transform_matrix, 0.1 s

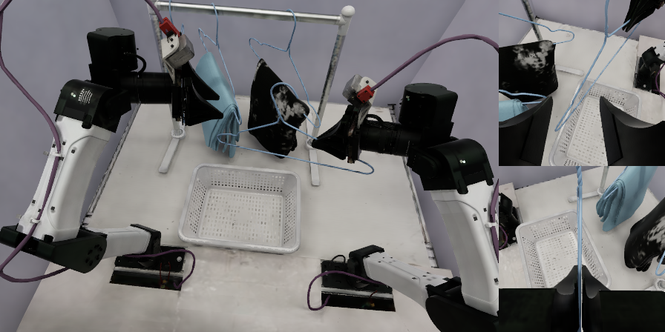R 182 -114 402, 35 88 -31, 93 -37 0, 4. L 223 110 449, 30 -93 -19, -95 -31 1, 54. Camera -191 10 846, 55 3 -83, 9 -100 2
right matrix: 0.112 0.929 0.352 0.182 0.286 -0.369 0.884 -0.114 0.952 0.002 -0.307 0.402; gripper: 0.004
left matrix: 0.071 -0.950 0.304 0.223 -0.179 -0.312 -0.933 0.110 0.981 0.012 -0.192 0.449; gripper: 0.054

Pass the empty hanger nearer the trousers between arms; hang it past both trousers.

right matrix: 0.224 0.859 0.460 0.172 0.416 -0.511 0.752 -0.154 0.881 0.023 -0.472 0.380; gripper: 0.000
left matrix: 0.101 -0.860 0.500 0.245 -0.157 -0.510 -0.846 0.130 0.982 0.007 -0.187 0.452
